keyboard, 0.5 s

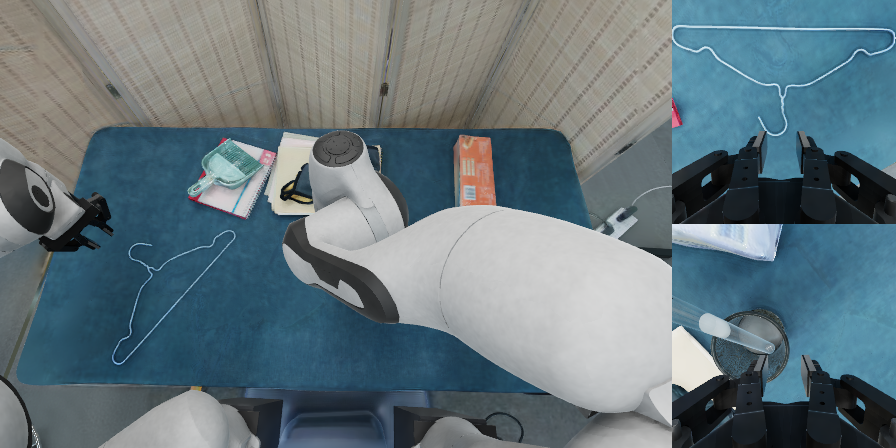R -3 725 292, 0 100 0, -61 0 -79, 31. L -502 681 283, 0 100 0, -58 0 -82, 28. Camera 873, -1 91 41, 100 2 0

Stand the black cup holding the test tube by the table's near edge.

R> d2 f50 s2 x1
